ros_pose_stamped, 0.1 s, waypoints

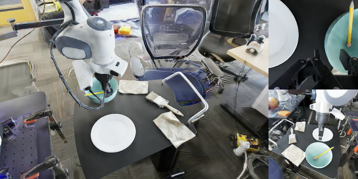R 443 142 118, 0 20 -98, -1 98 20, 40. Camera 338 -420 654, 29 67 -68, 92 -40 0
pose: {position: {x: 0.4428, y: 0.1423, z: 0.1183}, orientation: {x: -0.007, y: 0.995, z: 0.102, w: 0.001}}
gripper: {position: 0.0401}

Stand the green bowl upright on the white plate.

pose: {position: {x: 0.4429, y: 0.1448, z: 0.1056}, orientation: {x: -0.009, y: 0.995, z: 0.101, w: 0.000}}
gripper: {position: 0.0405}
